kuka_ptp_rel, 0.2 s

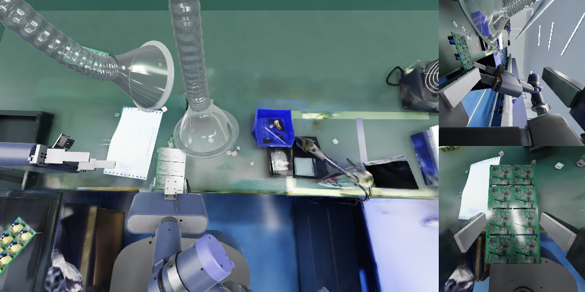R joints 121 -96 -113 -101 -1 96 46, 446 -31 90, 53 24 -81, -1 -96 -29, 78. L joints 61 94 -101 -85 -81 85 -22, 481 99 219, 0 -100 0, -1 0 100, 90. Camera 410 -187 686, 23 4 -97, 3 -100 -4

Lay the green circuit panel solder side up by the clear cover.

R: PTP_REL {A1 2.49, A2 -0.70, A3 -2.06, A4 2.91, A5 -3.14, A6 3.52, A7 -1.15}
R: GRIP(37.2)
L: PTP_REL {A1 0.09, A2 -0.28, A3 0.31, A4 0.02, A5 -0.27, A6 -0.26, A7 0.01}
L: GRIP(89.0)
